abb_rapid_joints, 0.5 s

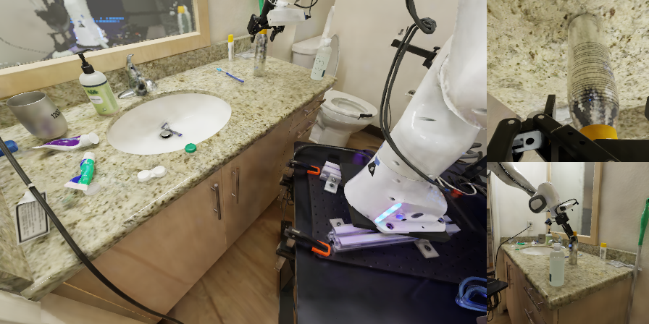R joints -23 22 -35 -117 35 161 -26, 372 -597 142, 26 -40 -88, 85 53 1, 88. Camera 301 341 369, 9 -69 -71, -99 -17 4
MoveAbsJ [-22.9,22.3,-34.7,-117.0,34.5,161.4,-25.6], vmax, fine, tool0;
g_MoveTo 87.8;

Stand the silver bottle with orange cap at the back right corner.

MoveAbsJ [-23.7,22.7,-33.9,-116.9,35.4,163.4,-26.5], vmax, fine, tool0;
